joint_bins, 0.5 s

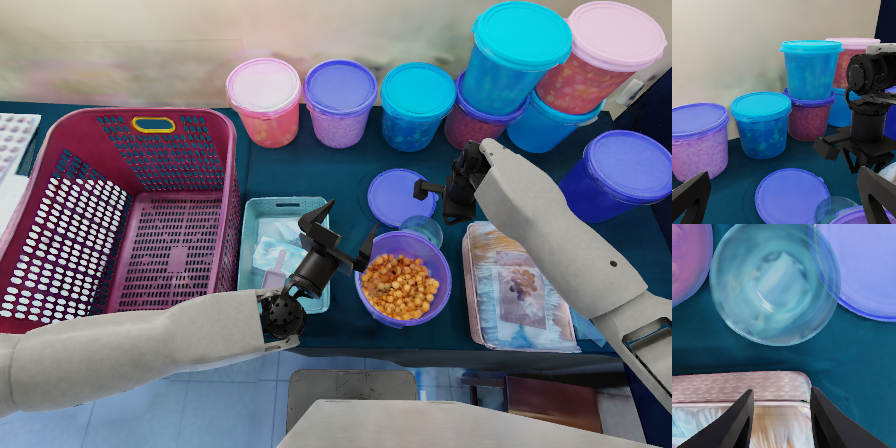R joints -22 -32 37 86 50 -39 91, 528 -213 153, -10 0 -100, 98 -19 -10, 34. L joints 31 56 -86 -123 36 -18 -43, 427 36 354, 85 -53 0, -53 -85 0, 90. Torso joints -87. Base. Head 0 66. Camera 166 61 896, 41 1 -91, 1 -100 0

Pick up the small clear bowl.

104 149 139 81 119 140 122 100 128 128 128 128 128 128 128 255 128 128 128 128 128 128
